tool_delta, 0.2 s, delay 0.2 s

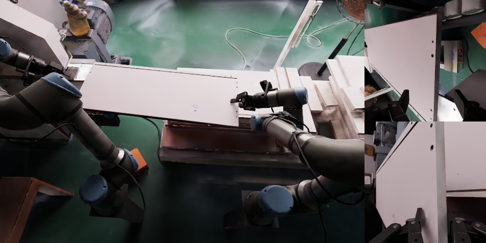R 264 851 624, -76 57 31, 58 81 -9, 39. L -598 787 738, 74 67 4, -67 73 9, 75. Camera 1219, 0 86 52, 100 1 0

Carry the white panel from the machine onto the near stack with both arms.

R503500498500500500466 L499502513500500500499
